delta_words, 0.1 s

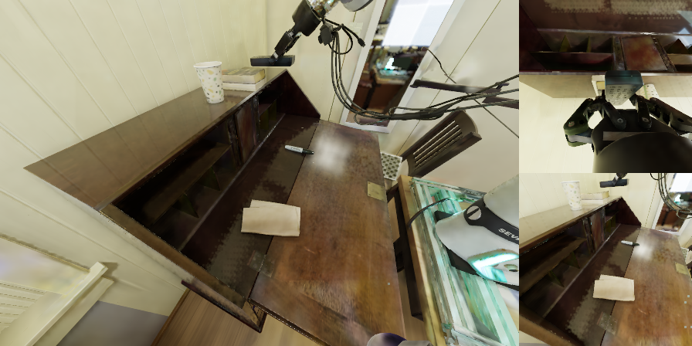R 51 103 703, -64 72 26, -38 0 -92, 56. Camera 454, -3 69 72, 100 5 0

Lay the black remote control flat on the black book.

R left 43 up 8 away 22 tipaway 1 tipleft 1 close 41
